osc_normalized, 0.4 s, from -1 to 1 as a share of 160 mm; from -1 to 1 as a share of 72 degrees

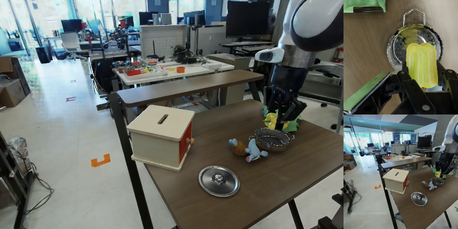R 598 14 82, 2 2 -100, -97 26 -2, 40. Camera 264 457 356, 84 -30 -46, -35 -94 -2

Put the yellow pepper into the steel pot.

[0.001, -0.002, 0.001, 0.004, -0.001, -0.001, 1.00]
